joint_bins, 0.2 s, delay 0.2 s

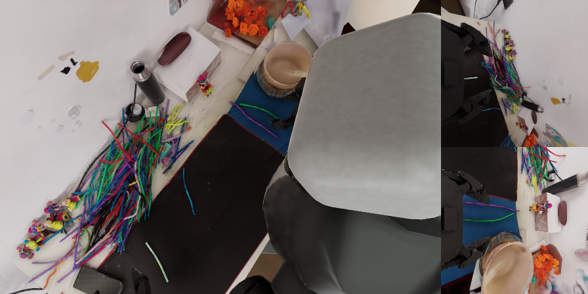R joints 64 -57 11 -145 -48 7 -48, 179 -238 67, 62 -1 -78, -3 -100 -1, 92. L joints 32 8 61 -141 0 44 -77, 272 446 233, 76 -29 -58, -38 -92 -3, 92. Camera 175 117 863, 11 -15 -98, -82 -57 0

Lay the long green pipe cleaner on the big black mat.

128 126 129 128 128 128 126 255 128 128 128 128 128 128 128 255
